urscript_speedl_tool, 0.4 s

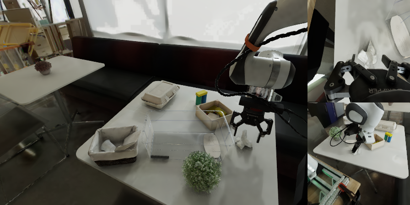R 344 540 496, -20 91 -35, -87 0 50, 81. Camera 573, -4 56 83, 100 7 0

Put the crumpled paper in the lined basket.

speedl(in_tool([-0.001, -0.001, 0.009, 0.00, 0.00, 0.00]), a=5)
rq_move(17)
